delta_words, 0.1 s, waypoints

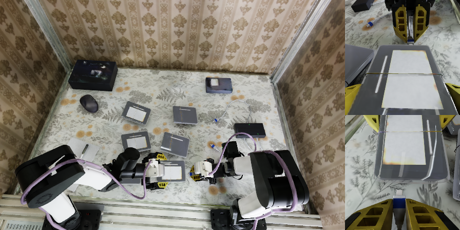R 96 862 253, -87 50 2, -7 -16 98, 12. L -20 835 256, 88 46 13, 6 16 -99, 83. Camera 884, 1 85 53, 100 -1 0

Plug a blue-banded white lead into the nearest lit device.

R left 2 up 2 away 6 tipaway 1 cw 1 close 12 L near 1 tipaway 0 close 40
